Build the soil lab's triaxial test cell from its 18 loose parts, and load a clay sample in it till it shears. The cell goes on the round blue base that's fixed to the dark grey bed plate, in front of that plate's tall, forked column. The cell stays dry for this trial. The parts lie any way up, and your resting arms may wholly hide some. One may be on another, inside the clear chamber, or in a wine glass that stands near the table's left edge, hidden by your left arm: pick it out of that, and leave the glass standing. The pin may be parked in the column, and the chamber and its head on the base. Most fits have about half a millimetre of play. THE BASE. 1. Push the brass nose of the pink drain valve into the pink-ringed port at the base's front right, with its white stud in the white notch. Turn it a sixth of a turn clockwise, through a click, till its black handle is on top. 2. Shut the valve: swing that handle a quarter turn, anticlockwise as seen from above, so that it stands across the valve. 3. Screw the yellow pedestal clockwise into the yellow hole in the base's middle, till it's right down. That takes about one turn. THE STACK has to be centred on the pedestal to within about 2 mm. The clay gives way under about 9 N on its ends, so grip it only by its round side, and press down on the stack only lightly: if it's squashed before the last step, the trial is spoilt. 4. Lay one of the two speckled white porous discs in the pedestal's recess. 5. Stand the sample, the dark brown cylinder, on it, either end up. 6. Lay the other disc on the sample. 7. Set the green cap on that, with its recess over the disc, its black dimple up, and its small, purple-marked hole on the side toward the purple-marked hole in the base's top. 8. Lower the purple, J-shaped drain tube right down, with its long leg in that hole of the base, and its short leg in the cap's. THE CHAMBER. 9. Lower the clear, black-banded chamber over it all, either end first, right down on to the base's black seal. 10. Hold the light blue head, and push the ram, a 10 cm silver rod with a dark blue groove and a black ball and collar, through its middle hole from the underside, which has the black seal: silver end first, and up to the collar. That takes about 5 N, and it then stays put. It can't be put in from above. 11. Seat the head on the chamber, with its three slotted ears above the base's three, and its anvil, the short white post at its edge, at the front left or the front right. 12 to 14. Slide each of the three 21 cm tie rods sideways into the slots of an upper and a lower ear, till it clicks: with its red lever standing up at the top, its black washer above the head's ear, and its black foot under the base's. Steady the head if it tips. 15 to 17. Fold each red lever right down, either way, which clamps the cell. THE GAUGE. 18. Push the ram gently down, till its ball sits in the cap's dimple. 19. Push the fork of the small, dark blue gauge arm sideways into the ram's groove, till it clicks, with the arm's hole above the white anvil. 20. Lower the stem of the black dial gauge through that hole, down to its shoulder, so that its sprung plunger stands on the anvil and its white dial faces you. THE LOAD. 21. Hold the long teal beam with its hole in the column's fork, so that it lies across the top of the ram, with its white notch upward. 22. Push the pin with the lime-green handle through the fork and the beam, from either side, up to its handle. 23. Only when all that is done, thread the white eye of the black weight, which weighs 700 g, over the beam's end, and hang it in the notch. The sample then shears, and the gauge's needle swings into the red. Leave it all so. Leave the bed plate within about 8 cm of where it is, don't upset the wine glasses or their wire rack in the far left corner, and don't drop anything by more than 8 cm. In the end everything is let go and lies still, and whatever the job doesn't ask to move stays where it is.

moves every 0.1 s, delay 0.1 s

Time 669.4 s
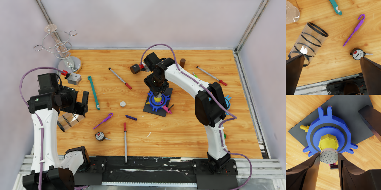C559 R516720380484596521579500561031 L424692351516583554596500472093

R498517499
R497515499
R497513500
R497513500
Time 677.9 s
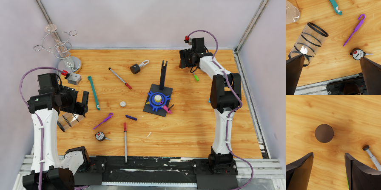C559 R561724435485572568598500521054 L424692351516583554596500472093

R493504509503498501500
R494505507502498501500
R494506507502498501500
R494506507502498501500
R495505507
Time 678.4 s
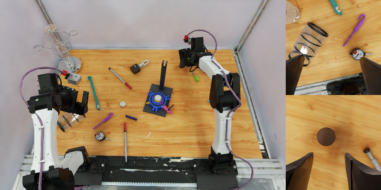C559 R560725436485571569598500521054 L424692351516583554596500472093

R495503505
R497499504
R498496503
R499496502
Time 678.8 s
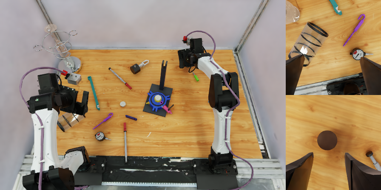C559 R559726437485570569598500521054 L424692351516583554596500472093

R499498500
hold
hold
hold
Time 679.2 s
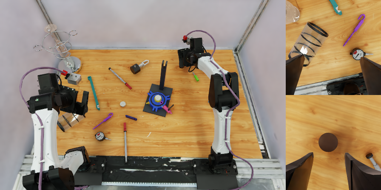C559 R559725437484570570598501522054 L424692351516583554596500472093

R499505504
R497509509501500500500
R496514512
R496520512499499500500
R496522511
R496520512
